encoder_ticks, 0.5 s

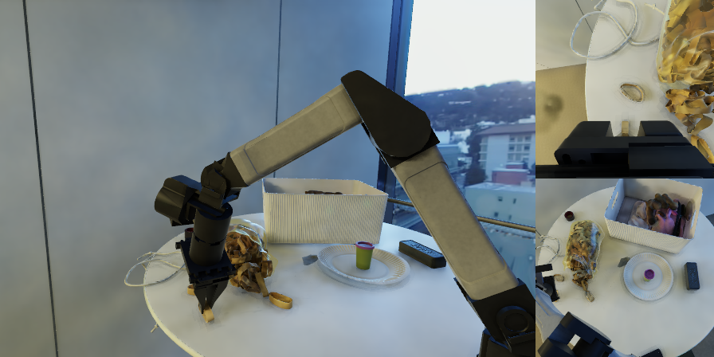R joints 33 124 92 -39 17 42, 392 231 21, 42 -8 -91, -20 -98 -1, 9. Camera -42 478 336, 74 -66 -16, -66 -75 3
2425,3458,3090,1604,2241,2529,9

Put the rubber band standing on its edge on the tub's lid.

2331,3225,2921,1559,2217,2436,0
